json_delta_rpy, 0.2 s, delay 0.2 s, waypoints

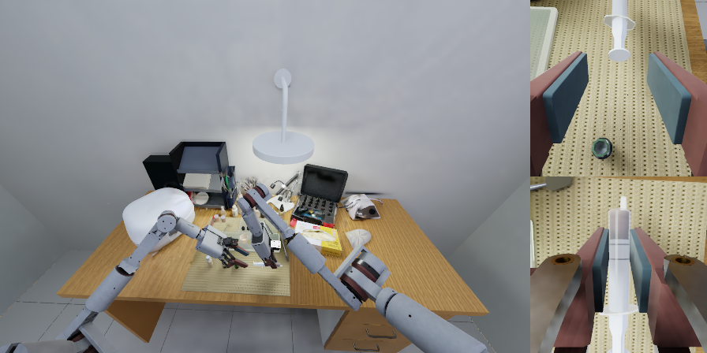R 488 -29 68, -1 -29 -96, -100 5 -1, 13. L 494 81 88, -3 -72 -70, -100 5 0, 39. Base. Camera 110 0 734, 82 0 -57, -1 -100 -1

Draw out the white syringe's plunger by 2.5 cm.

{"right": {"position": {"x": 0.1, "y": 0.2, "z": 0.2}, "rotation": {"roll": 0.0, "pitch": -0.1, "yaw": 0.0}, "grip": 0.09}, "left": {"position": {"x": 0.3, "y": -8.7, "z": -10.3}, "grip": 0.49}, "base": {"forward": -0.1, "left": 0.1, "turn_left": 0.0}}
